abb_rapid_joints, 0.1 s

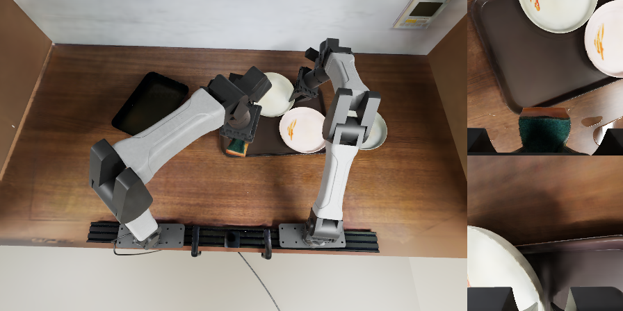R joints -7 145 125 -59 -24 6, 489 -233 22, 21 38 -90, -15 -90 -41, 14. L joints -45 103 94 -63 -4 -27, 257 -22 173, 27 -17 -95, -31 -95 8, 40. Camera -31 1 808, 35 -1 -94, 0 -100 1
T_ROB_R: MoveAbsJ [-6.8,145.2,124.5,-59.2,-23.8,6.3], vmax, fine, tool0;
T_ROB_R: g_MoveTo 14.1;
T_ROB_L: MoveAbsJ [-44.9,103.2,94.4,-62.8,-4.3,-27.4], vmax, fine, tool0;
T_ROB_L: g_MoveTo 39.5;

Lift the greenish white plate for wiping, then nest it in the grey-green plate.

T_ROB_R: MoveAbsJ [-6.8,145.1,124.6,-59.5,-23.8,6.2], vmax, fine, tool0;
T_ROB_R: g_MoveTo 0.0;
T_ROB_L: g_MoveTo 35.6;
